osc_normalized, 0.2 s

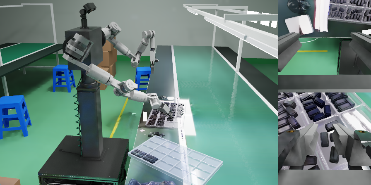R 557 121 39, 37 61 -70, 85 -52 0, 23. L 400 481 299, 2 -1 -100, -1 -100 1, 74. Camera 511 -1775 923, -10 93 -34, 99 10 0

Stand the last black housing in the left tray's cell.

[0.002, -0.002, 0.001, 0.000, 0.000, 0.000, 0.22, 0.000, 0.000, 0.000, 0.000, 0.000, 0.000, -1.00]
